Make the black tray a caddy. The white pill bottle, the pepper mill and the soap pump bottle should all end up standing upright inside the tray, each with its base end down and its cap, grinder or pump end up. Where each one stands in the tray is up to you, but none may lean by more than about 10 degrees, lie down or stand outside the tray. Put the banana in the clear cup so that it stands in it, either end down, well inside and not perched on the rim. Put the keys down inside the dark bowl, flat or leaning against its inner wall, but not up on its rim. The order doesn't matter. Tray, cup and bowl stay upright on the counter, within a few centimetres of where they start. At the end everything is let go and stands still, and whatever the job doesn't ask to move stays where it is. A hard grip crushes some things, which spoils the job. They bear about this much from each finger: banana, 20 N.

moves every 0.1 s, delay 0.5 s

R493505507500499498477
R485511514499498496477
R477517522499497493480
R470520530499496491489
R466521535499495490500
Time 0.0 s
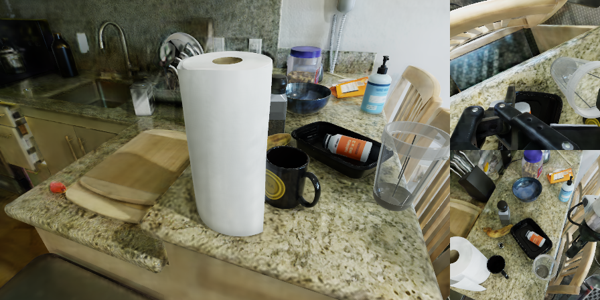C532 R607536359486598483430479432088e672469265

R466521537500495489500
R466520538500495489500
R467519538500496490500
R467518538499496490500
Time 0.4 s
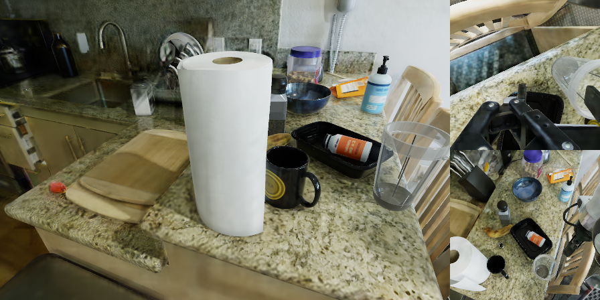C532 R603540361490598482431480431065e668468269

R467518539499497490500
R467518539499497489500
R467518538499496489500
R467518536499496488500
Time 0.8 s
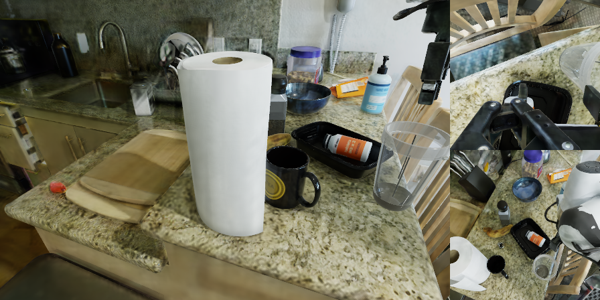C532 R594547369500598480433485427065e658466281

R468517535498496488500
R468517534498497488500
R469516534498497489500
R476510527498498491500
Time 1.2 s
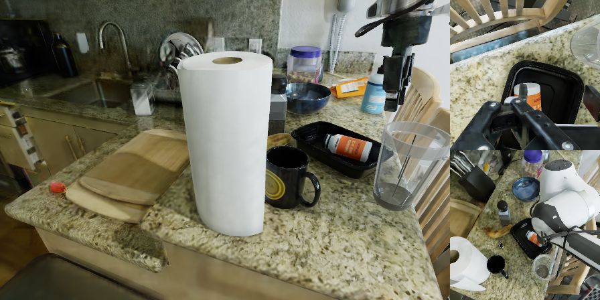C532 R585554378509597479435490424065e646467294

R479509525499498492500
R482507522499498492500
R484506520499498493500
R486505517499498493500
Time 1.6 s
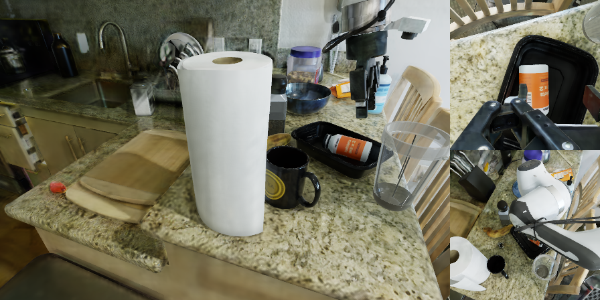C532 R576561386519596478438494422065e635472305

R490507514500499494500
R493507511500499494500
R496506508500499495500
R497505506500499495500
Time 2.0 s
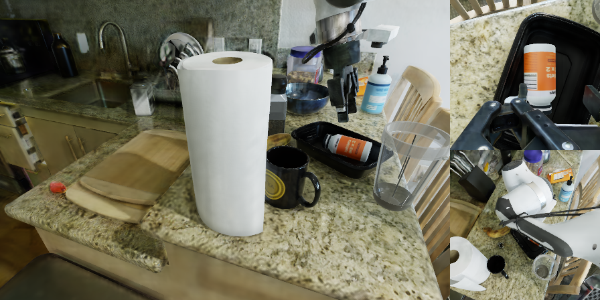C532 R571565391525594477440496420065e626477313

R498504505500499495500
R498504505500499495500
R498503505500499496500
R498501505501500497500
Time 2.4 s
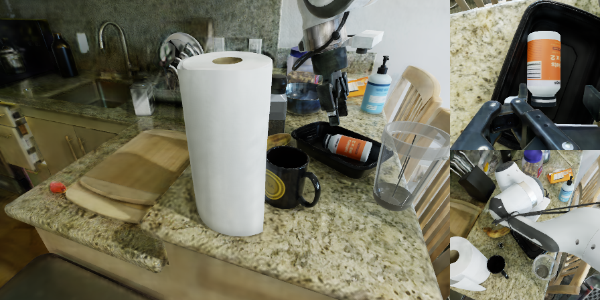C532 R569568393528593476441497419065e622481317

R499498504
R499496504
R499495504
R499496504
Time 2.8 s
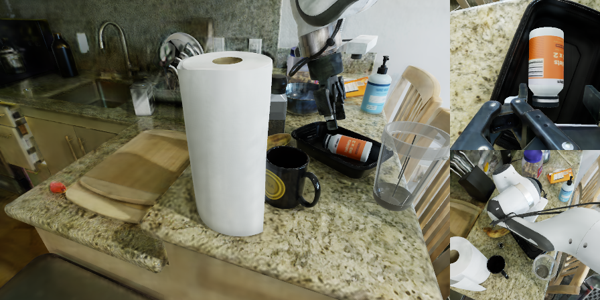C532 R568571394531592476442498419065e621483319

R499497502
R499499501
R500500501
hold
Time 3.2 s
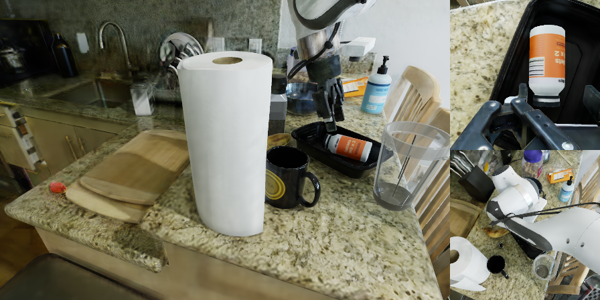C532 R568571394531592476442498419065e620484319

hold
hold
hold
hold
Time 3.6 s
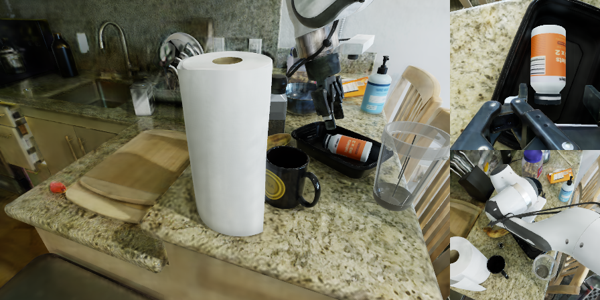C532 R568570395533592477442500419065e619484319

R506505495499499500494
R510510491499499500494
R515518486499499500495
R517523484
R515519487
R513518488
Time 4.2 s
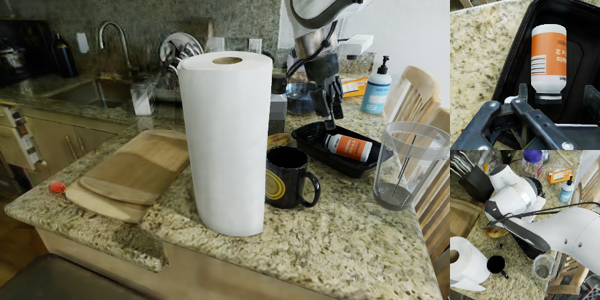C532 R568571395533591477442500419064e619484320

R512515489502499503500
R511514490502499503500
R510512490502499502500
R508508491502499502500
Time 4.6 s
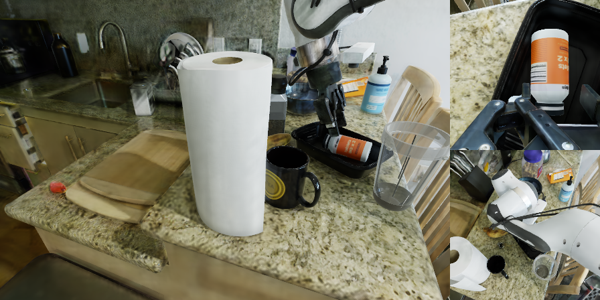C532 R571576393535590474442500419059e619484319

R507507492502499503500
R506506493502499503500
R507507492502499503500
R507508492502499502500
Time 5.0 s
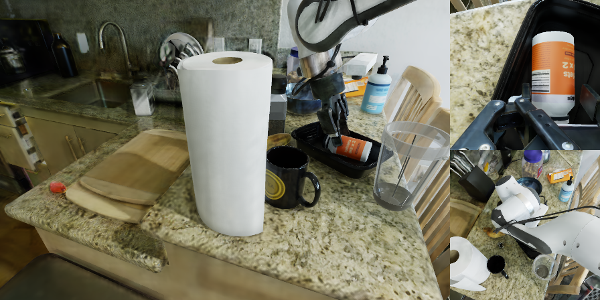C532 R573581391535590474442500419059e620483319

R507508492502499502500
R506505493502499502500
R505502494502499503500
R504500495502500503500
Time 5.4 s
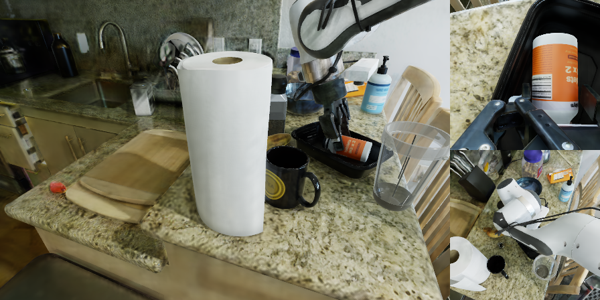C532 R574583390535590475442500419059e620483318

R504499495502500503500
R503499495502500503500
R503500495502499503500
R504500494
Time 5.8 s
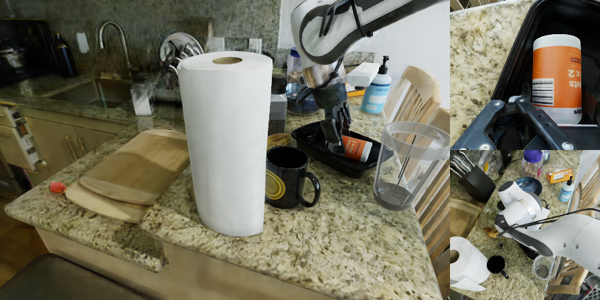C532 R575586390535590475442500419059e621482318

R504501493
R503502495
R501502497
R500502499
